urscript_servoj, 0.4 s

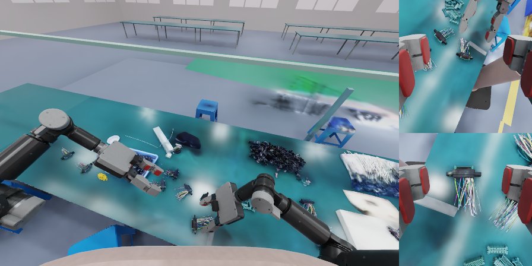R joints -86 96 -144 95 19 -81 141, 280 -42 137, -5 49 -87, 100 5 -3, 106. L joints -128 -68 121 -80 -82 91 40, 371 175 340, -16 -72 -68, -93 -13 35, 106. Torso joints 242. Base. Camera 80 -2 953, 71 -1 -70, 0 -100 2
servoj([-1.4961, 1.6733, -2.5152, 1.6644, 0.3349, -1.4050, 2.4618]) # right
rq_move(0) # right
servoj([-2.2311, -1.1868, 2.1113, -1.4022, -1.4338, 1.5820, 0.7057]) # left
rq_move(0) # left
set_torso([0.242])
set_base([0.000, 0.000, 0.0000])

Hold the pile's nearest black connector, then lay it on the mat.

halt
